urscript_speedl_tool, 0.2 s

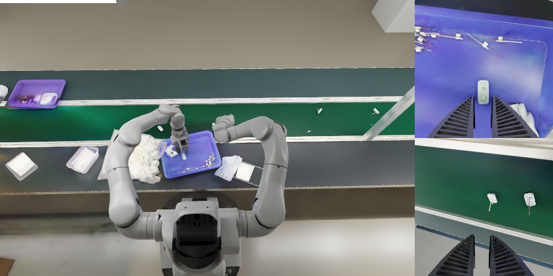R 145 1202 915, 20 60 77, -96 28 3, 25. L -130 1297 709, 3 100 -9, -93 0 -37, 29. Camera 1326, 1 85 53, 100 -1 0

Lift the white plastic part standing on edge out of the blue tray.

speedl(in_tool([0.000, 0.000, 0.000, 0.00, 0.00, 0.00]), a=5) # right
rq_move(201) # right
speedl(in_tool([0.000, 0.000, 0.003, 0.00, 0.00, 0.00]), a=5) # left
rq_move(191) # left
